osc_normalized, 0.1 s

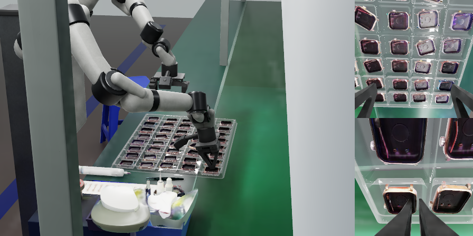R 479 -42 19, 19 -2 -98, 4 100 -1, 8. L 300 187 155, -1 1 -100, -100 -1 1, 89. Camera 633 -1735 830, -15 92 -36, 99 16 0

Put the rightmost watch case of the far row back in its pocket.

[0.003, -0.002, 0.035, 0.000, 0.000, 0.000, 0.78, 0.000, 0.000, 0.000, 0.000, 0.000, 0.000, -0.98]
